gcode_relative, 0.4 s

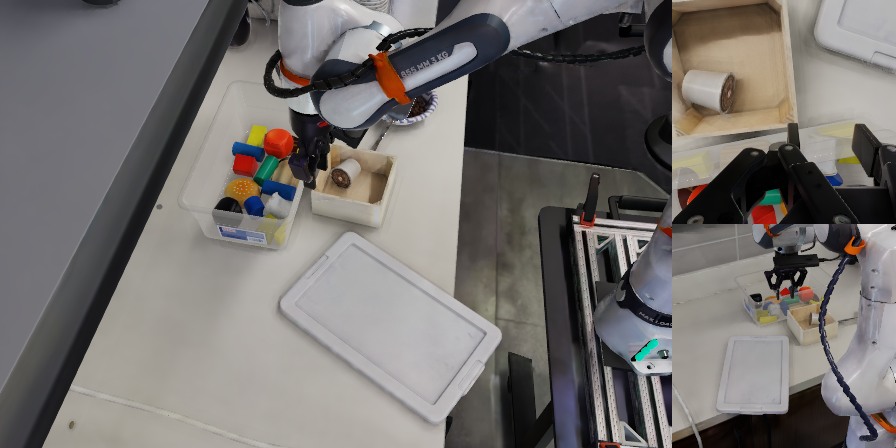R 583 -98 137, -2 4 -100, 25 97 3, 43. Camera 434 612 972, 9 -59 -80, -99 -16 0

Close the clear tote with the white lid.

G91 G1 X-42.3 Y23.6 Z-11.4 A0.2 B0.2 C-3.3 S43.7
